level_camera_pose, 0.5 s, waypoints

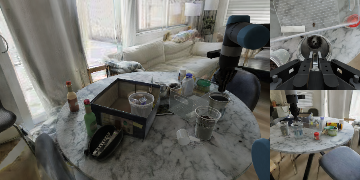R 392 352 684, 0 100 0, 89 0 46, 9. Camera 520, -1 46 89, 100 3 0
R598588421500600500589500546009

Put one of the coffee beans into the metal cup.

R597602421500600500589500546000
